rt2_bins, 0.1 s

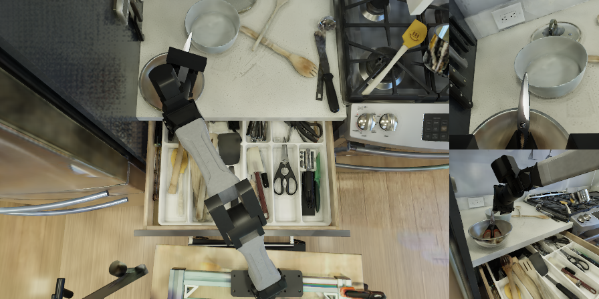R 570 244 146, 88 -4 -47, -18 -95 -26, 25. Camera 149 123 1022, 23 0 -97, 0 -100 1

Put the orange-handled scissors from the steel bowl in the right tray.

0 129 130 126 128 128 128 169
